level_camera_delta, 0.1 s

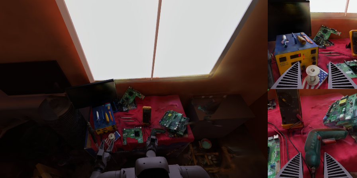R 139 1282 434, 16 70 70, 98 0 -22, 52. L -247 1153 366, 10 37 92, 99 0 -11, 68. Camera 1324, -2 78 63, 100 3 0

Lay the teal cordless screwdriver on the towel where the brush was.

R501514506501500500502 L500500500500500500501
